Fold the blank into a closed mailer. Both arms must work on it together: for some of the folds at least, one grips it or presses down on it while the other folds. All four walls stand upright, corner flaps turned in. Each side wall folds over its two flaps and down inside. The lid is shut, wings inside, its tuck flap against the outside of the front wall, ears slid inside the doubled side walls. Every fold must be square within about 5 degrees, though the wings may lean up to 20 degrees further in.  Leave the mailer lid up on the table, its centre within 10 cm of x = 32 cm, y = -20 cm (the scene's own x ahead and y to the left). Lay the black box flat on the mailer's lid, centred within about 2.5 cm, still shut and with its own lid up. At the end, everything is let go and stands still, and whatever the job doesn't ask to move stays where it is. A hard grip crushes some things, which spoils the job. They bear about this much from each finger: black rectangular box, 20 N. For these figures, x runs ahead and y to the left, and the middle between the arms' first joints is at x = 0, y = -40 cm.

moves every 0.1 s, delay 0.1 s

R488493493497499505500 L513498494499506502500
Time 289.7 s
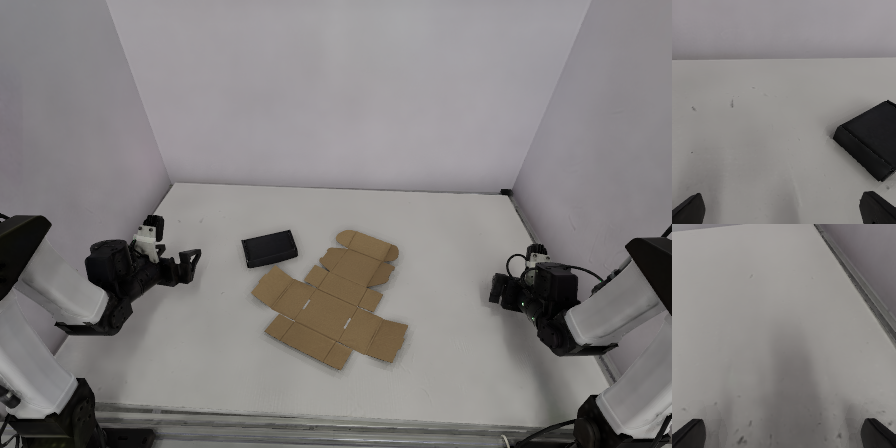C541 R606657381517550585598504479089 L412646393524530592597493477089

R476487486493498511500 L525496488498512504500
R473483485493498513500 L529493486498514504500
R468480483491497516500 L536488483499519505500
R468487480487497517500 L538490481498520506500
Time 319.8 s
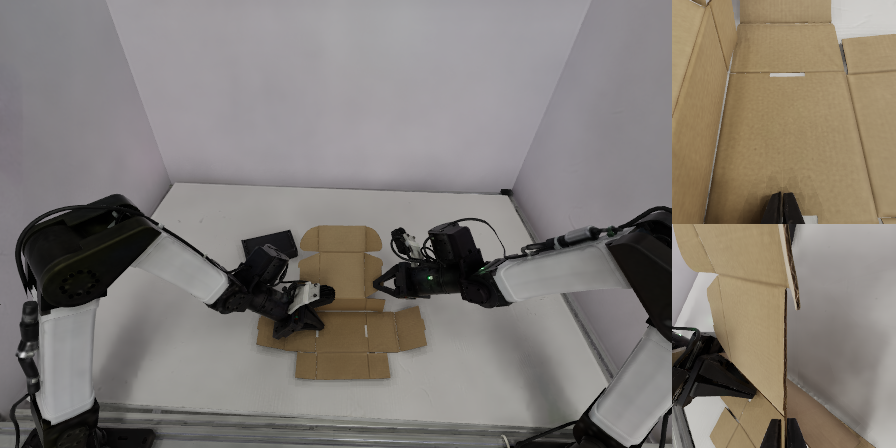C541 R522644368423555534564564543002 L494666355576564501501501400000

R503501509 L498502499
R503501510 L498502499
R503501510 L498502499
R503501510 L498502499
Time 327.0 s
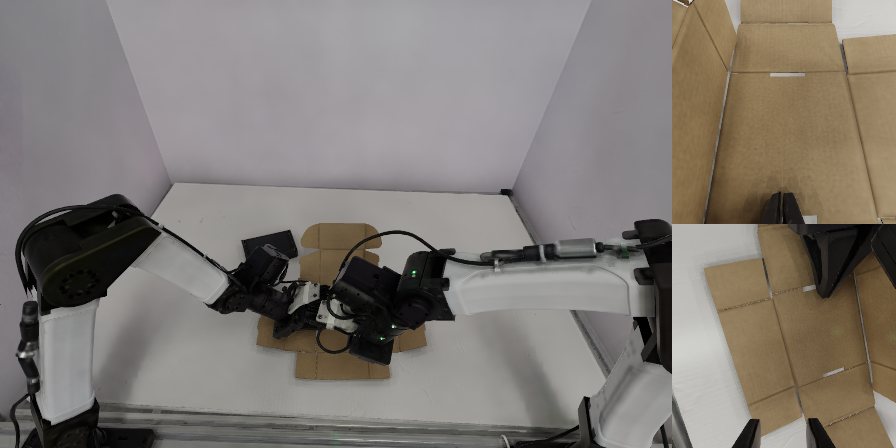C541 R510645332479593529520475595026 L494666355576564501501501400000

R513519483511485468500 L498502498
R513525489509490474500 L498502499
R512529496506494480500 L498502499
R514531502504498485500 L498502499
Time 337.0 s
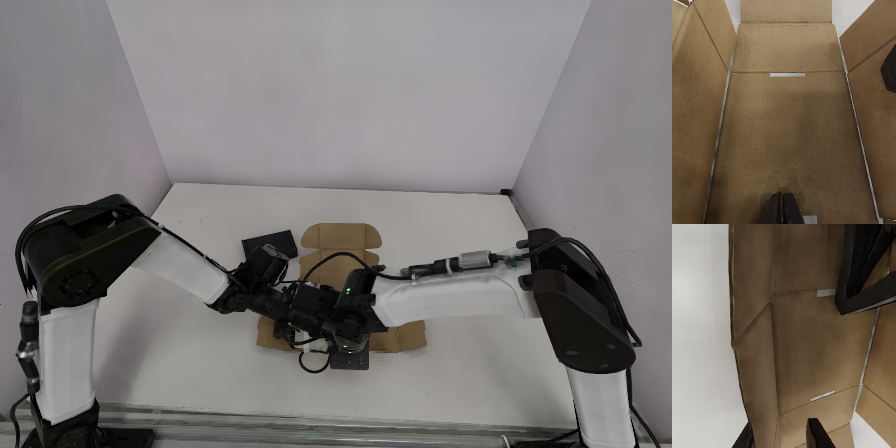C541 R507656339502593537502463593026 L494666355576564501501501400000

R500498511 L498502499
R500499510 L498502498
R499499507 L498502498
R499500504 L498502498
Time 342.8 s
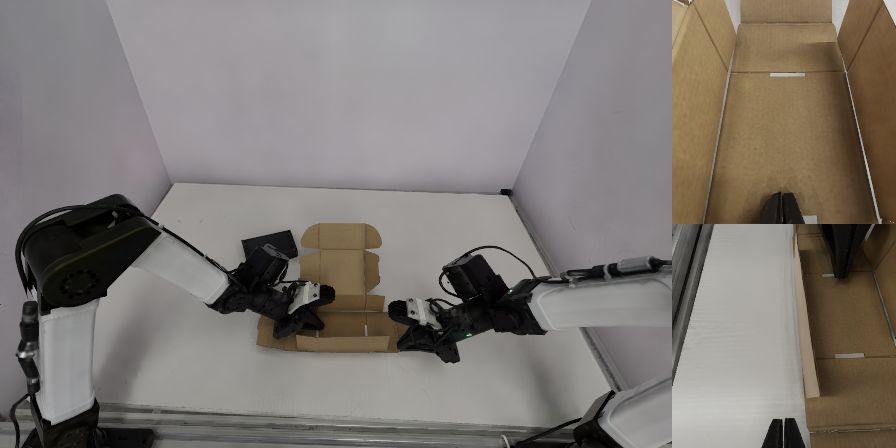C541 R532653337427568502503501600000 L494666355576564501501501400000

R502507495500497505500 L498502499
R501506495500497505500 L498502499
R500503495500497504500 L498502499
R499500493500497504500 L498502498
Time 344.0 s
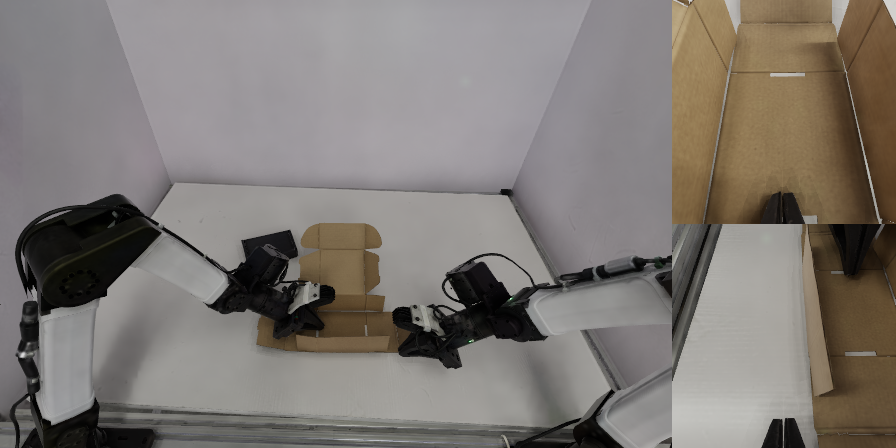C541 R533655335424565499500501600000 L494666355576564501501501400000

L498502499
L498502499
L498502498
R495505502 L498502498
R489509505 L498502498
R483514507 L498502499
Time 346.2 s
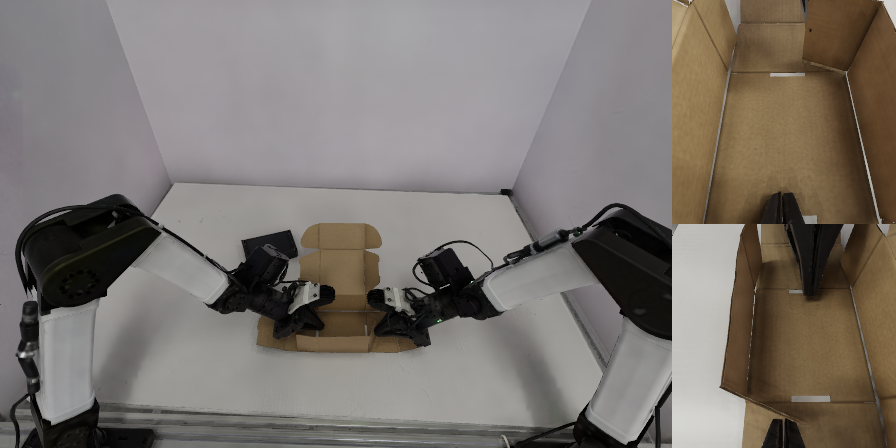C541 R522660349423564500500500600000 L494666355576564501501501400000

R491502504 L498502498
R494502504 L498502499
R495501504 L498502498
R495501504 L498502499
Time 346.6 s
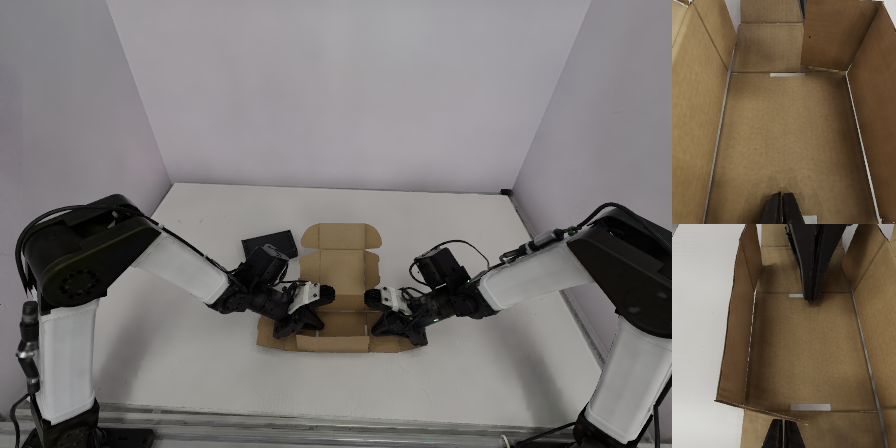C541 R521660349423564499499500600000 L494666355576564501501501400000

R495501504 L498502498
R496501503 L498502498
R498502501 L498502498
R500502500 L498502499
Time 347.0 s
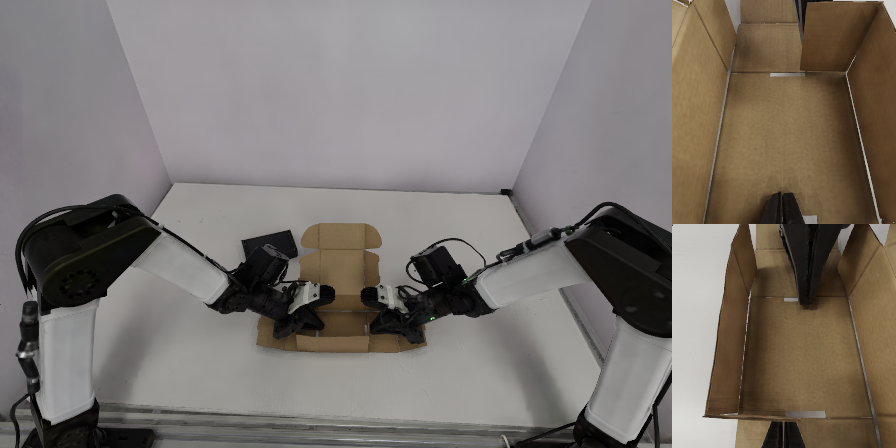C541 R520660350424565500501500600000 L494666355576564501501501400000

L498502499
L498502499
L498502498
L498502498
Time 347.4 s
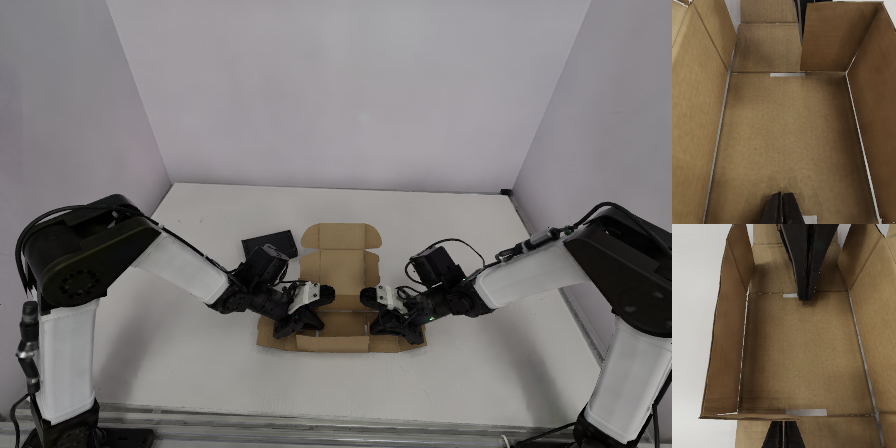C541 R520660350425566500502501600000 L494666355576564501501501400000

R498500500 L498502498
R496500500 L498502499
R497500500 L498502499
R498499500 L498502499
R499499501 L498502498
R499499501 L498502498
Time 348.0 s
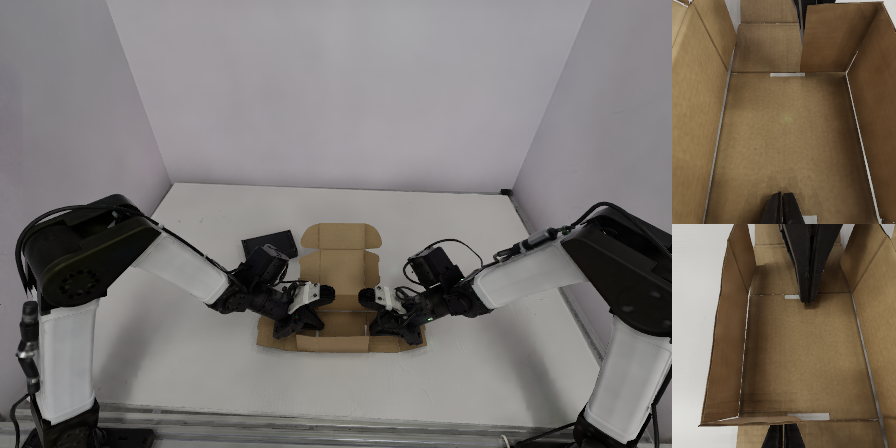C541 R519661350425566500501501600000 L494666355576564501501501400000

R499498501 L498502498
R499498501 L498502499
R499499501 L498502499
R499498501 L498502499
L498502498
R499498501 L498502498
L498502498
L498502499
L498502499
R514496502 L498502499
R529493504 L498502498
R534492503 L498502498
R540491508 L498502499
R540494508498496500500 L498502499
R534498505496495500500 L498502498
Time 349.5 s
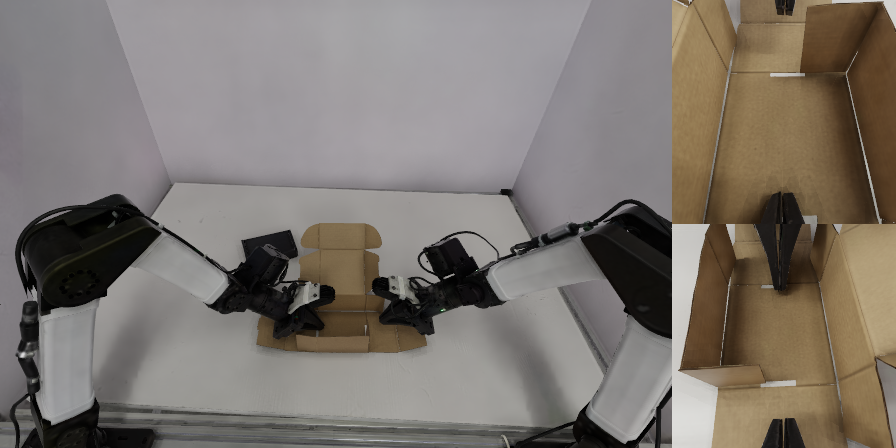C541 R528658355425566504505499600000 L494666355576564501501501400000

R521497516497495501500 L498502498
R508497523497494502500 L498502498
R502500516497494502500 L498502499
R503504518495496501500 L498502499
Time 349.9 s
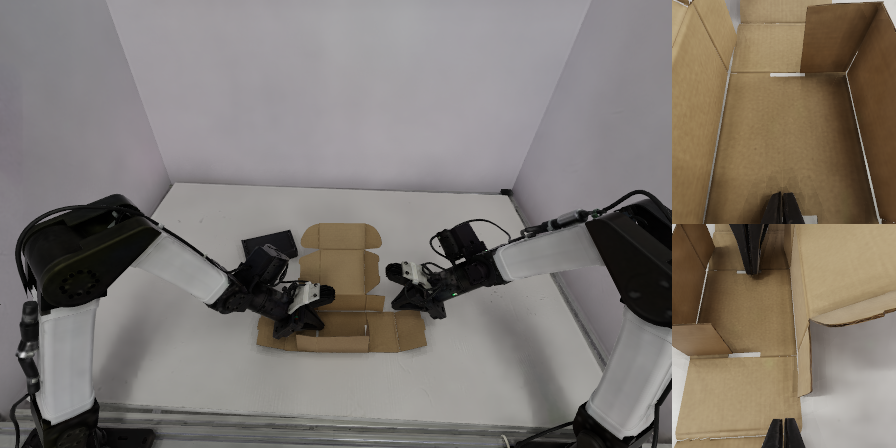C541 R532656366424565505504497600000 L494666355576564501501501400000

R504505520495496500500 L498502499
R504504516495497501500 L498502498
R505504507496497501500 L498502498
R507504492494497501500 L498502499
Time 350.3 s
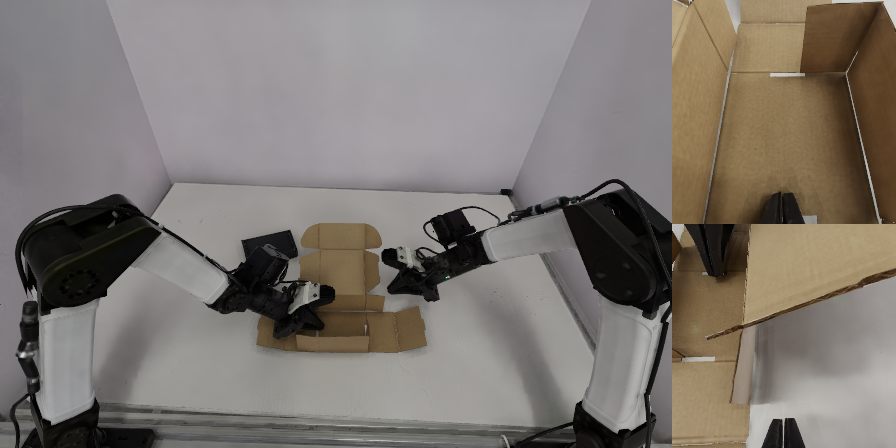C541 R532656374425566504503497600000 L494666355576564501501501400000

R499507488494497501500 L498502499
R492510488495498501500 L498502498
R485512489496498501500 L498502498
R481513489496498501500 L498502498
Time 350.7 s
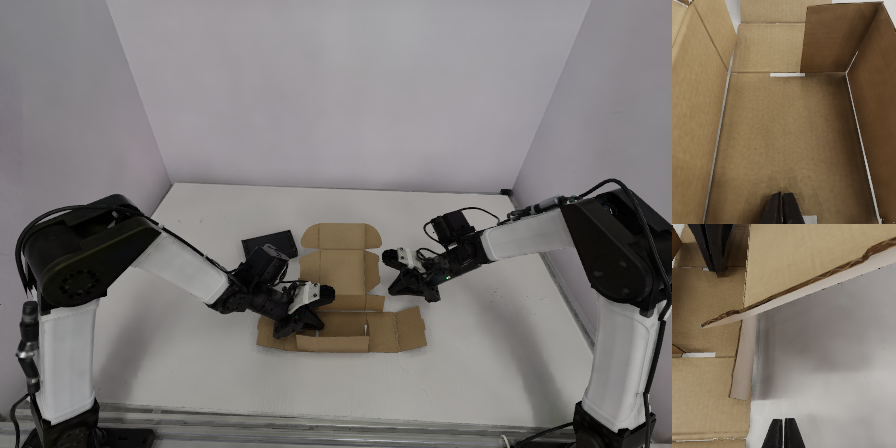C541 R531658373425566502502498600000 L494666355576564501501501400000

R486511484496499501500 L498502499
R494509480497500500500 L498502499
R499506477497501500500 L498502499
R500506471497501499500 L498502498
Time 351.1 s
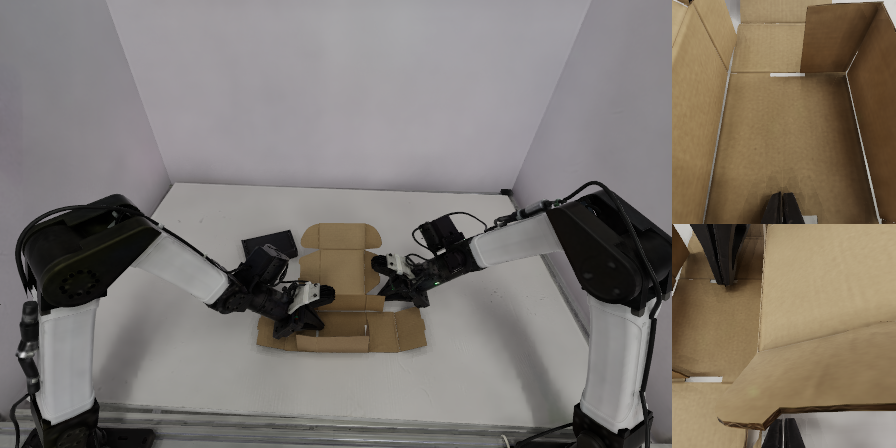C541 R526661368424565500500500600000 L494666355576564501501501400000

R499499479 L498502498
R496494483 L498502498
R495494487 L498502499
R495497485 L498502499
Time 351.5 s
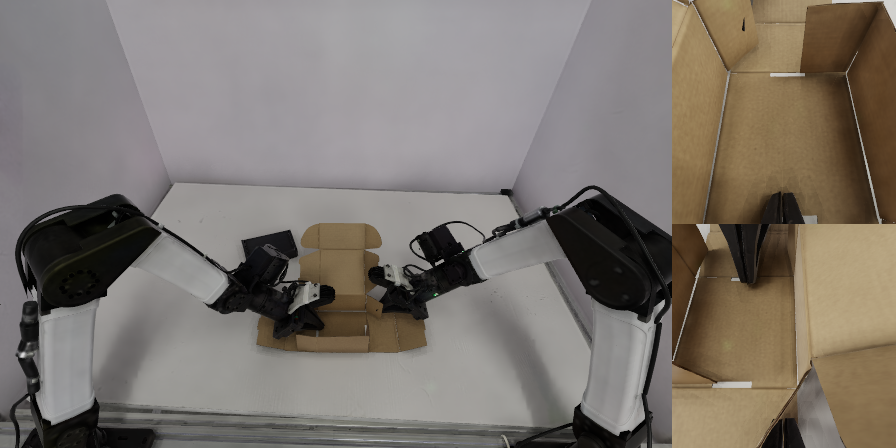C541 R524661363424565499500501600000 L494666355576564501501501400000

R498499487 L498502499
R498498490 L498502498
R499498492 L498502498
R497498491 L498502498
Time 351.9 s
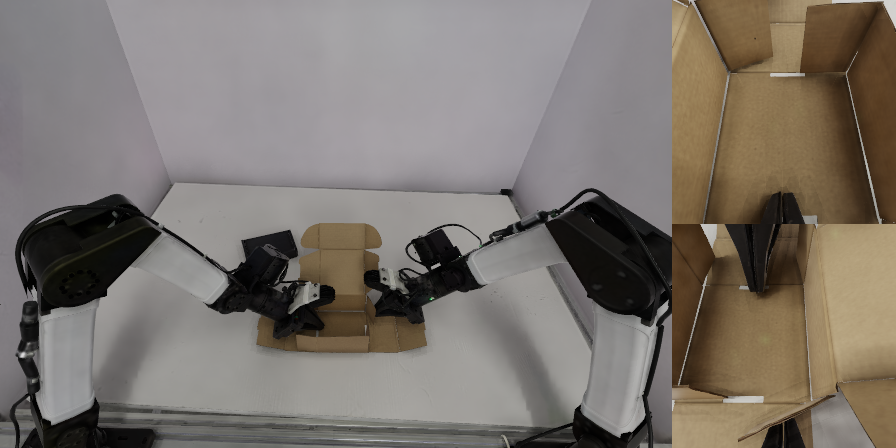C541 R522661361424565499500501600000 L494666355576564501501501400000

R496498490 L498502499
R496499491 L498502499
R498499492 L498502499
R501499494 L498502498
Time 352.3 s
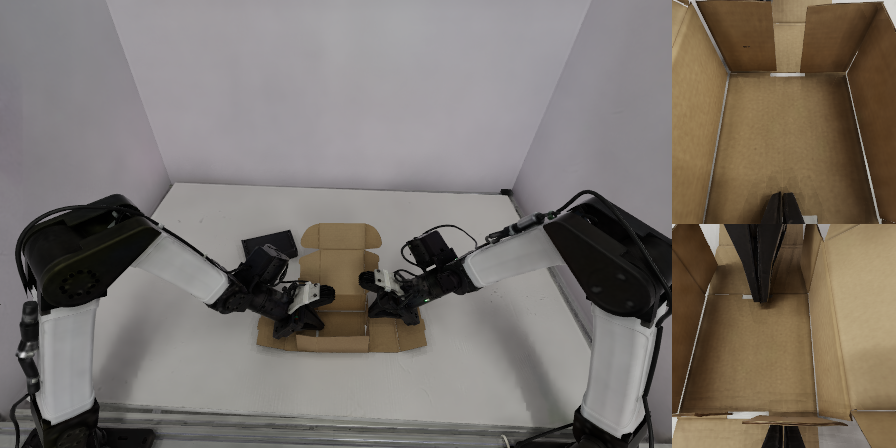C541 R519661360424565499500501600000 L494666355576564501501501400000

R503500495 L498502499
R504500495 L498502498
R504500495 L498502499
R504500495 L498502498
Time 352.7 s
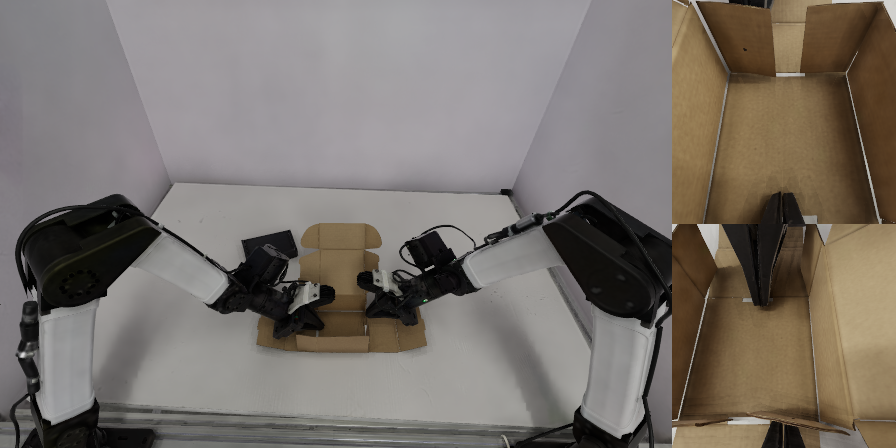C541 R519661360424565500500501600000 L494666355576564501501501400000

R504500495 L498502498
R503499496 L498502498
R502498498 L498502499
L498502499
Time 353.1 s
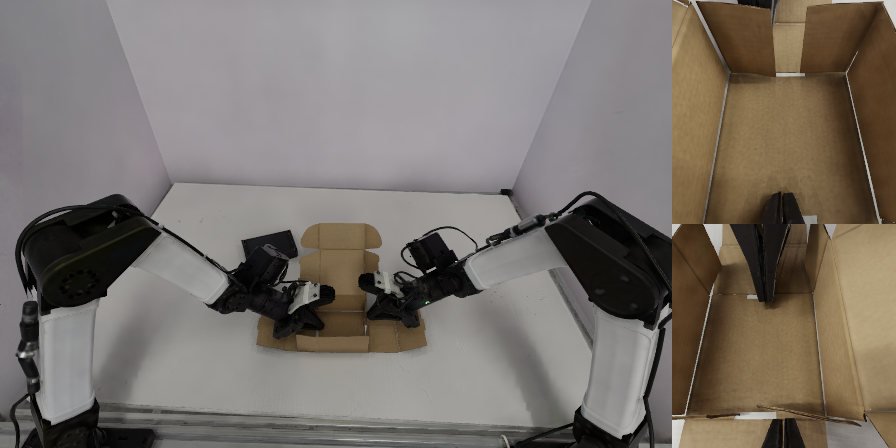C541 R519660359424565500500501600000 L494666355576564501501501400000

L498502499
R501501499 L498502498
R501502499 L498502498
R501502499 L498502498
L498502499
L498502499
L498502499
R512495494 L498502498
R523489489 L498502498
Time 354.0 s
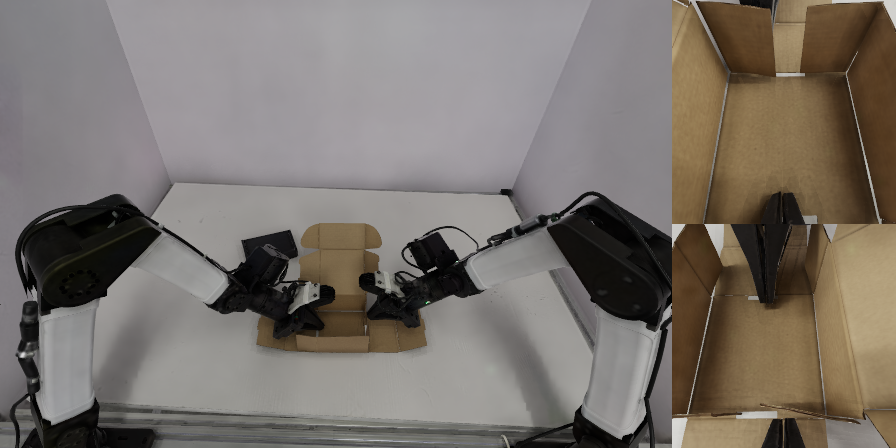C541 R520660358424565500500501600000 L494666355576564501501501400000

R532483483 L498502499
R536478485 L498502499
R528483489494504502500 L498502498
R519491491487509502500 L498502498
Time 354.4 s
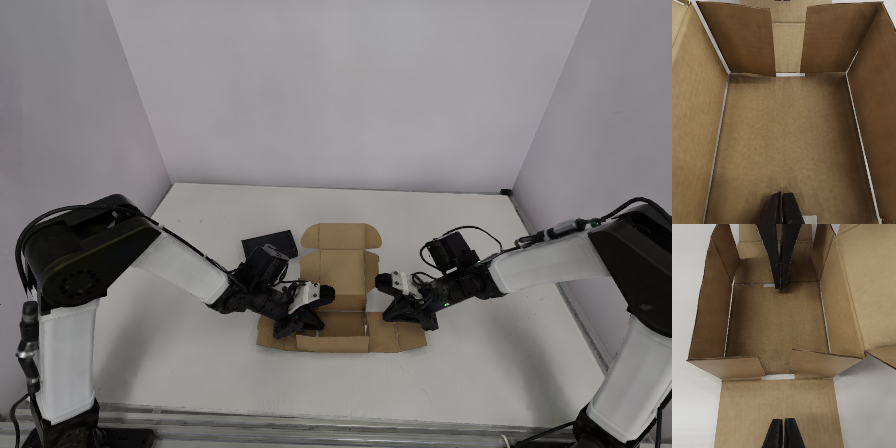C541 R529654355425566503504500600000 L494666355576564501501501400000

R511496492481513503500 L498502499
R509498494477516503500 L498502499
R509495496476518504500 L498502499
R509492498477520504500 L498502498
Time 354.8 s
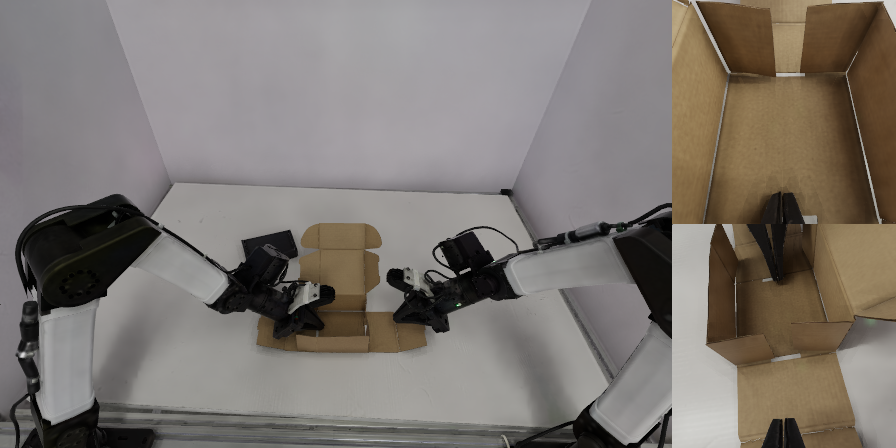C541 R533653353424565503518516597000 L494666355576564501501501400000

R509492497476520505500 L498502498
R509492497476520505500 L498502498
R509493499476521505500 L498502499
R509493499476521504500 L498502499
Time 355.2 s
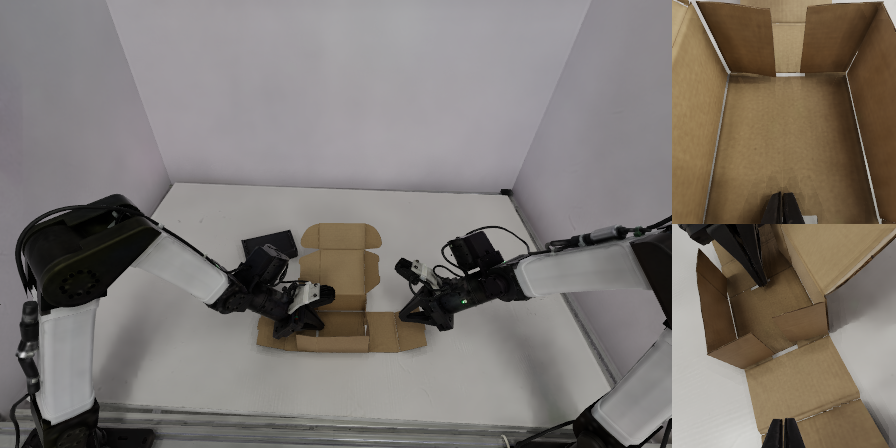C541 R535651353423564506536535587000 L494666355576564501501501400000

R509493498476520504500 L498502499
R509493499476520504500 L498502498
R510494498476520504500 L498502498
R510495497475521504500 L498502499
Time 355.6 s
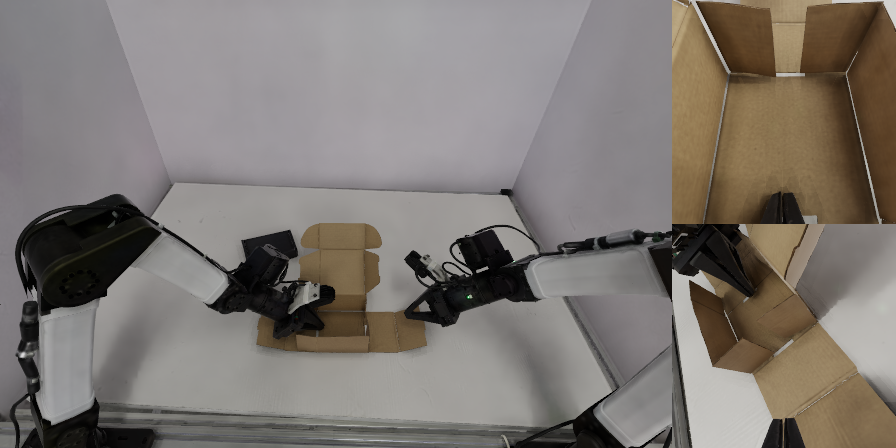C541 R538649353423564508550551570000 L494666355576564501501501400000

R509495497475521504500 L498502499
R509495498475521504500 L498502499
R510495499476521504500 L498502498
R511496499476521503500 L498502498
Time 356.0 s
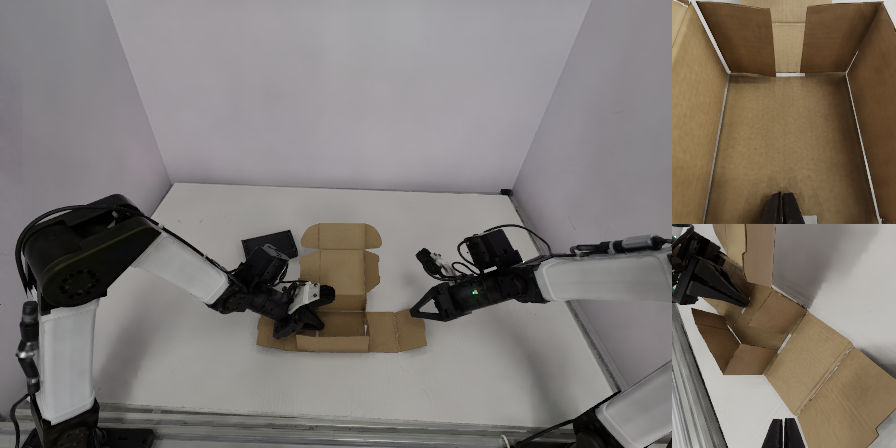C541 R540647353423563511560565546000 L494666355576564501501501400000

R511496499476521503500 L498502499
R510496499476521503500 L498502499
R511497499476521503500 L498502499
R511498499476521502500 L498502498
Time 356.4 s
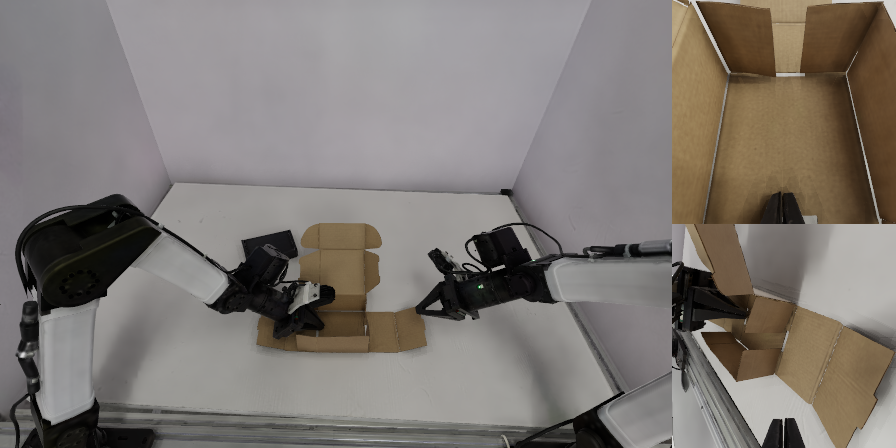C541 R543645353423563513564574520000 L494666355576564501501501400000

R519503501487522502500 L498502498
R526508502497522502500 L498502499
R523508504503517501500 L498502499
R521505512509516501500 L498502498
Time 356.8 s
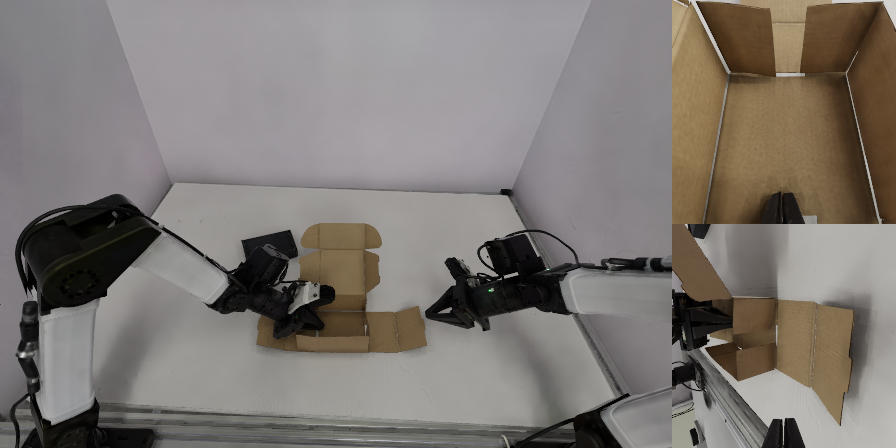C541 R549647350426564520565576499000 L494666355576564501501501400000

R517501518512514501500 L498502498
R519503516513514500500 L498502498
R515500515511511500500 L498502499
R506499517509508500530 L498502499
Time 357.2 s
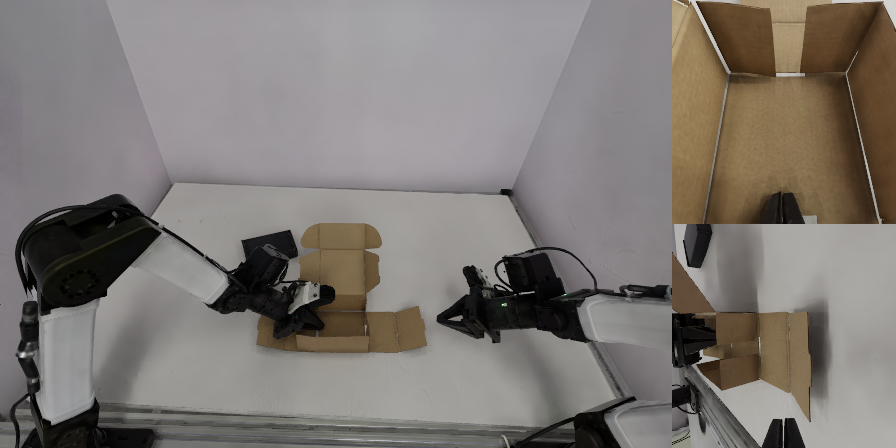C541 R554649351429562533565576497000 L494666355576564501501501400000

R500499517506505500530 L498502499
R497503516504503500523 L498502498
R496506513503502500500 L498502498
R495507512 L498502498
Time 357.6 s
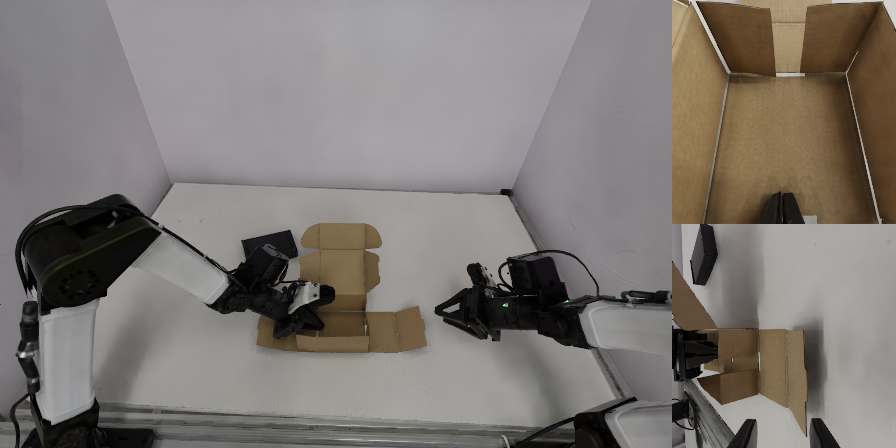C541 R554649354430560538564576497030 L494666355576564501501501400000

R493506511503501500500 L498502499
R494505509 L498502499
R497504507 L498502499
R499502506 L498502498
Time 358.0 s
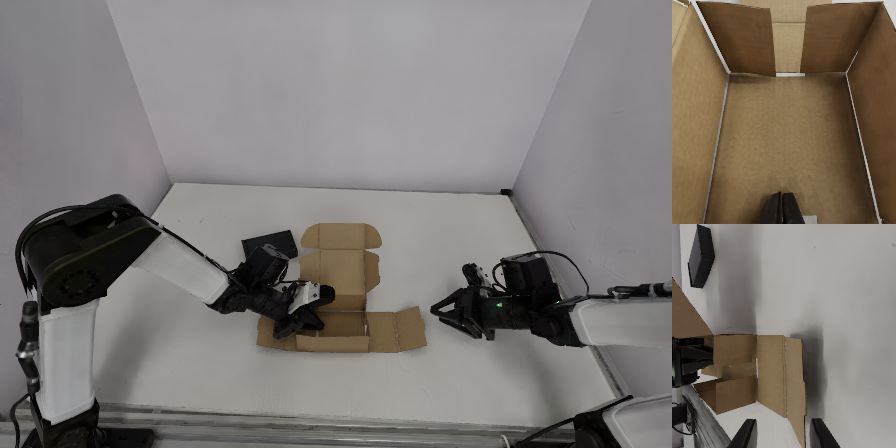C541 R553650355430560539564577498030 L494666355576564501501501400000

R499502505 L498502498
R499503505 L498502499
R499503504 L498502499
R499503503 L498502499
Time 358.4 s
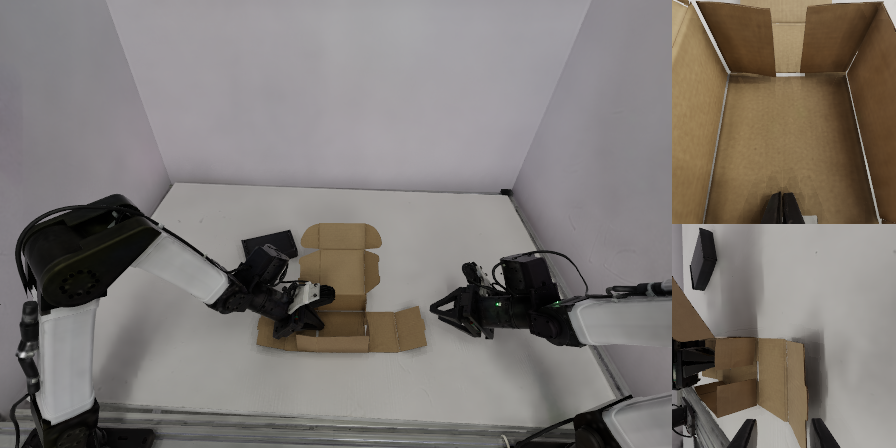C541 R553651356430559540564577498030 L494666355576564501501501400000

R499501502 L498502498
L498502498
L498502498
L498502499
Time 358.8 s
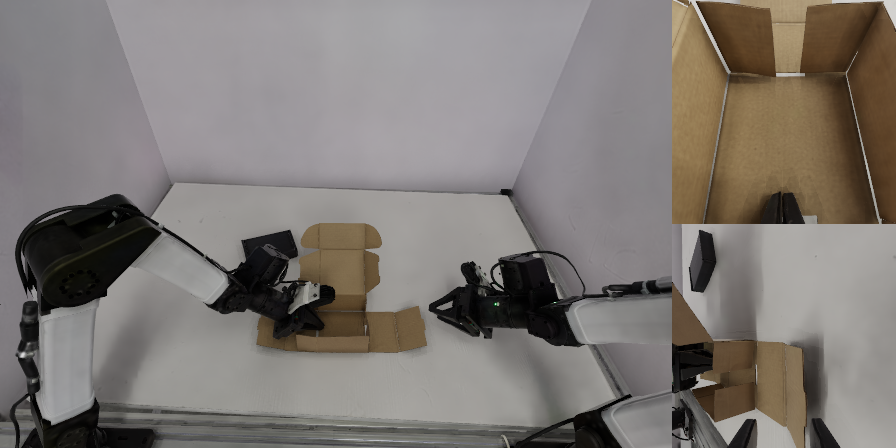C541 R552651357430559541564577499030 L494666355576564501501501400000

L498502499
L498502499
R498515500 L498502498
R496529500499499500500 L498502498
R495535500 L498502498
R494523503 L498502499
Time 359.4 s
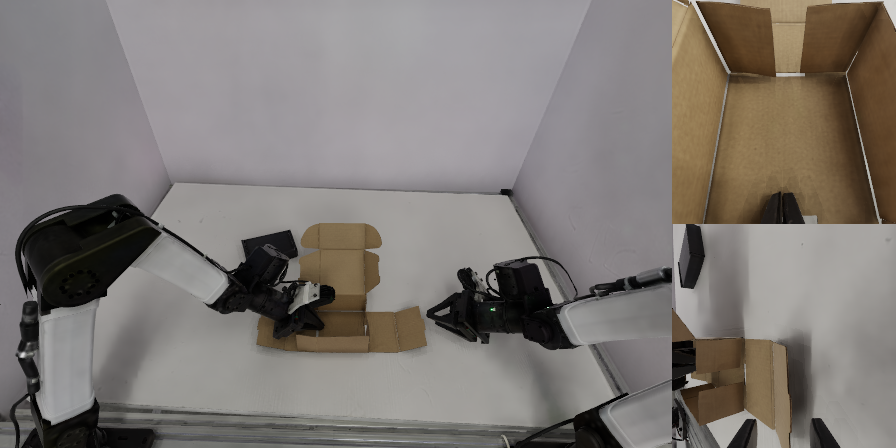C541 R552660354431563536566575495030 L494666355576564501501501400000

R491506509506499502500 L498502499
R492496510507500502500 L498502499
R496497506504500502500 L498502498
R490496503 L498502498
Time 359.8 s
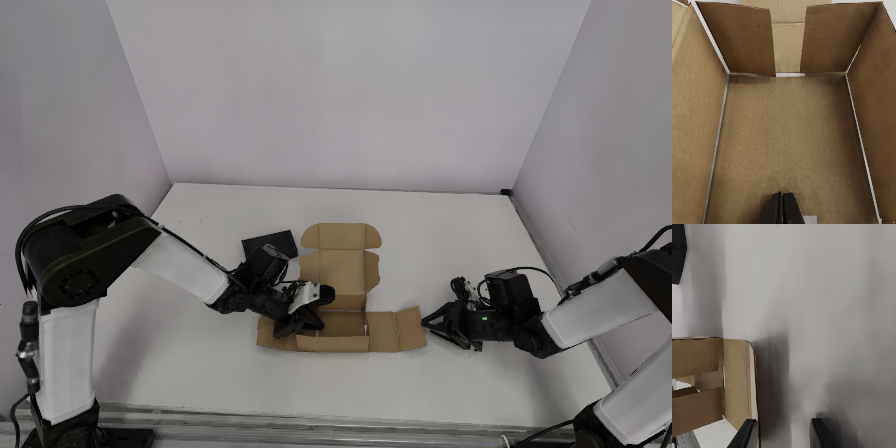C541 R550663356431561538565576498030 L494666355576564501501501400000

R484497502 L498502498
R485497501 L498502499
R486496504 L498502499
R489497507 L498502499
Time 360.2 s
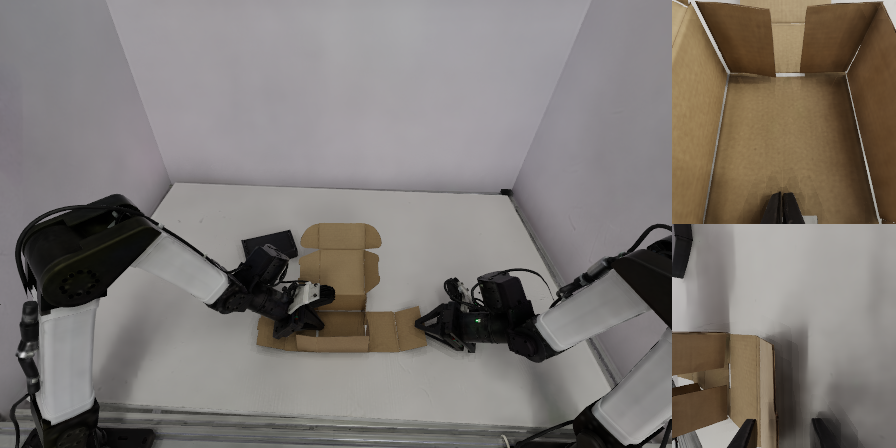C541 R546663355429560537565576500030 L494666355576564501501501400000

R488497507 L498502498
R489497508 L498502498
R489494510 L498502498
R488491512 L498502499
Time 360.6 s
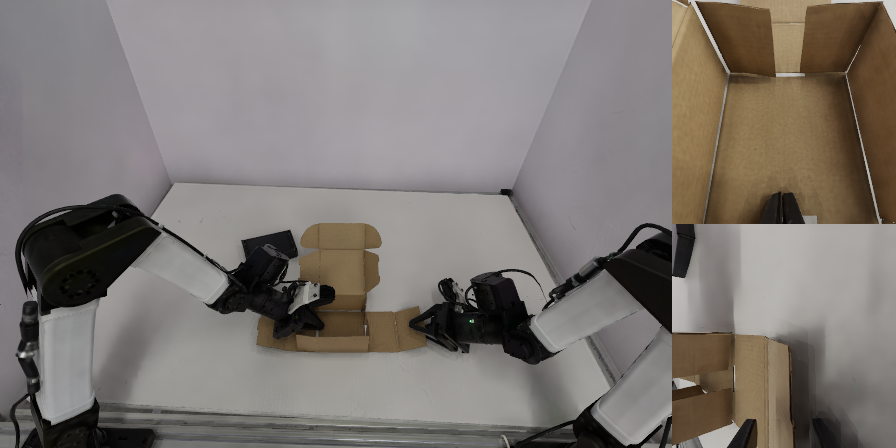C541 R543663355429560538564576500030 L494666355576564501501501400000

R491492511 L498502499
R494493510 L498502499
R498496507 L498502498
R498497506 L498502498
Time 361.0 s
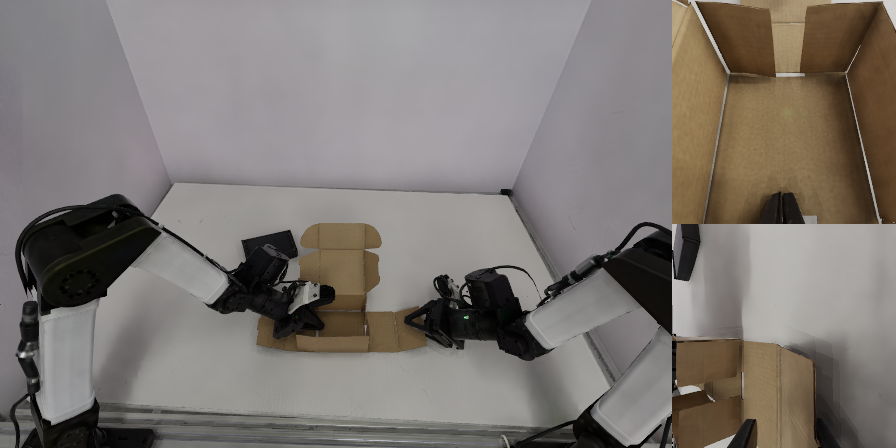C541 R541662356430560538564576500030 L494666355576564501501501400000

R498496506 L498502498
R498495506 L498502498
R498496505501500500470 L498502499
R499497504501500500470 L498502499
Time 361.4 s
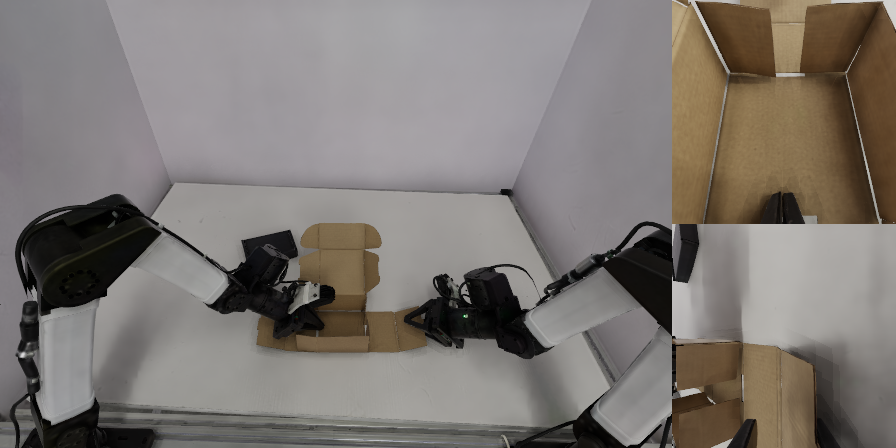C541 R541661357430560539565576499016 L494666355576564501501501400000

R500498502501500500485 L498502499
R500498501 L498502498
R500498501 L498502498
R500498501 L498502498
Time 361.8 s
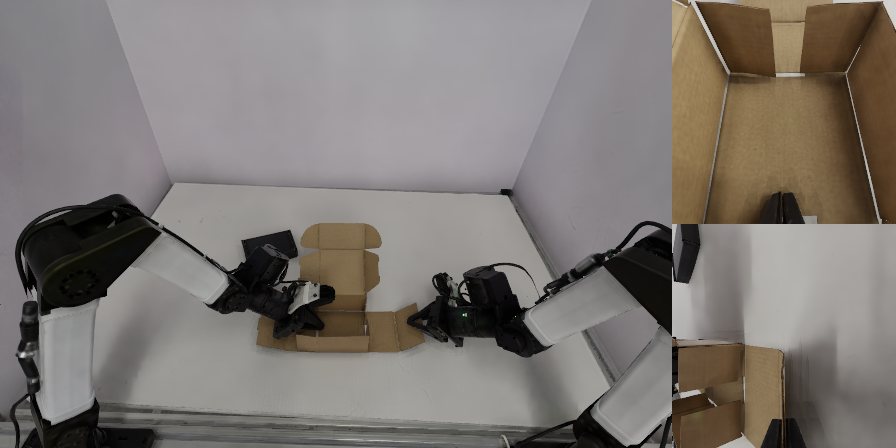C541 R541661357430560539565576500001 L494666355576564501501501400000

R500498501 L498502499
L498502499
L498502499
L498502498
L498502498
L498502498
L498502499
L498502499
R498492502500500495500 L498502498
R497485503500499490500 L498502498
R494479503500499484500 L498502499
R492476502500500481500 L498502499
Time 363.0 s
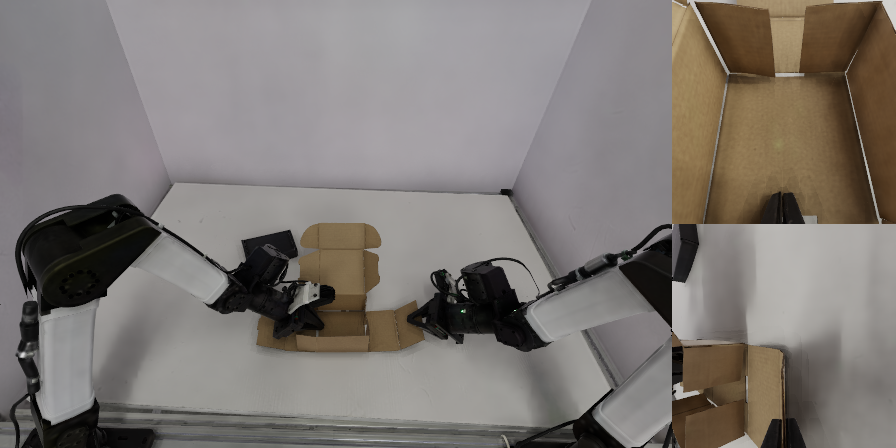C541 R540657358434564538570572501001 L494666355576564501501501400000

R490479500500500477500 L498502498
R489480500501501475500 L499502498
R489485499501501474500 L498502498
R491490498500502473500 L498502498
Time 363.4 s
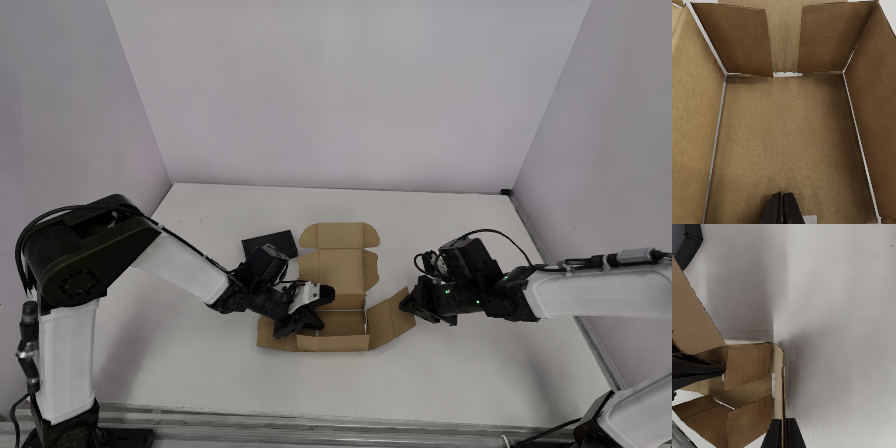C541 R533646358446575538581558502001 L494666355576564501501501400000

R495498499500502471500 L498502498
R495501499500501471500 L498503498
R496504499500502472500 L494495498
R497505499500502474500 L490488498
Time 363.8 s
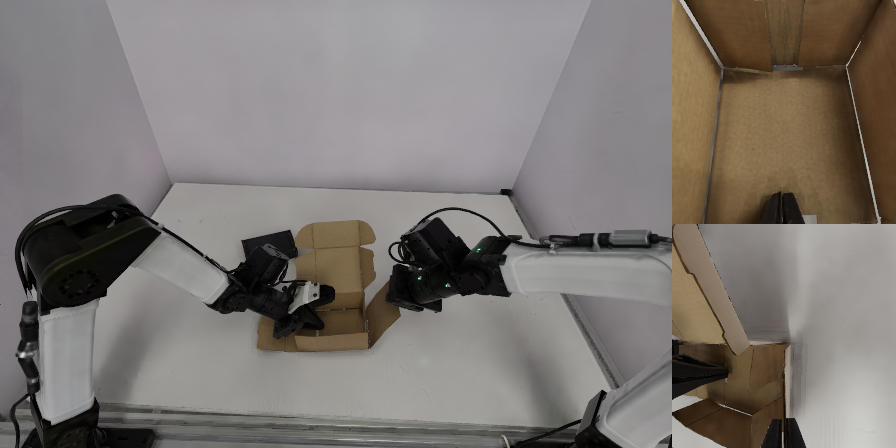C541 R526641358463585538592539503001 L494666355577564501501501400000

R503508499500502480500 L476487495499499499500
R509511499500502485500 L464487493499498496500
R513513499499502489500 L469487496500499495500
R511512500499501492500 L483491501502500494500
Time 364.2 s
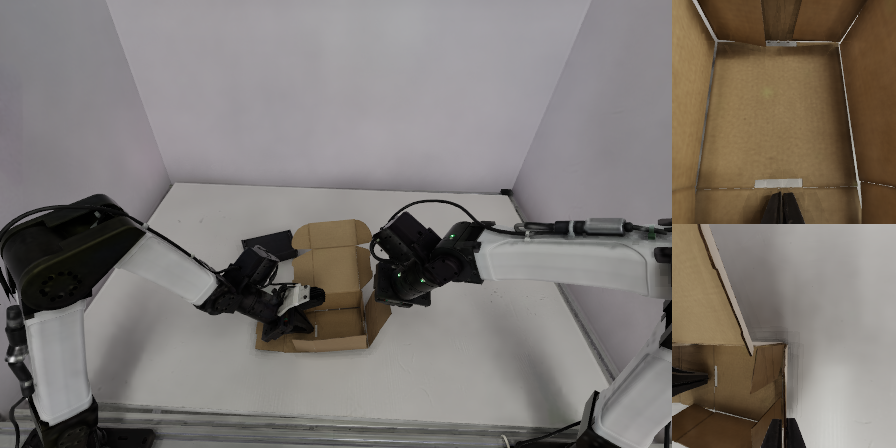C541 R525640358474588539596527503001 L484666353575567501505497400000

R507511501499501494500 L497495503503502495500
R506511501499501495500 L500500503504502495500
R505510500499500496500 L500504503503502495500
R497504500500500492500 L500504503503501495500
